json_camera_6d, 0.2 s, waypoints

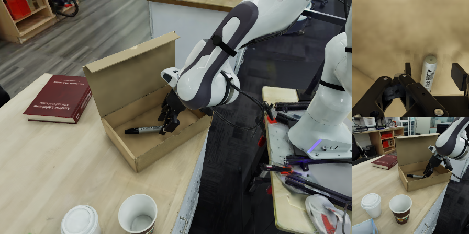R -50 30 810, -45 65 61, 12 72 -68, 60. Camera 640, 0 -69 -73
{"arm": {"position": [-0.050, 0.030, 0.810], "rotation": [0.886, 0.228, 0.405, 0.125, 0.723, -0.680], "gripper": 0.060}}

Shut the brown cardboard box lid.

{"arm": {"position": [-0.042, 0.015, 0.794], "rotation": [0.886, 0.228, 0.405, 0.125, 0.723, -0.680], "gripper": 0.060}}
